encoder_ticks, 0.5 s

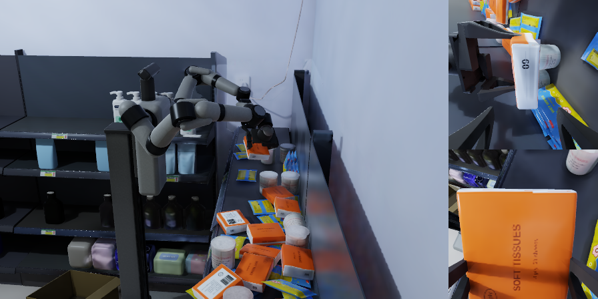R joints 44 155 77 -98 84 8 -75, 450 -30 168, -27 57 -77, 94 32 -9, 84. L joints 27 127 50 -123 21 -44 -11, 427 79 213, 22 -85 -48, -23 44 -87, 59. Camera 473 -1756 788, -9 94 -34, 100 9 0
2548,3813,2923,938,3006,2137,1193,84,2354,3498,2620,646,2283,1547,1927,59

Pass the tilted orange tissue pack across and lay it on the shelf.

2534,3846,2911,946,3069,2130,1209,44,2392,3547,2662,638,2276,1591,1970,59
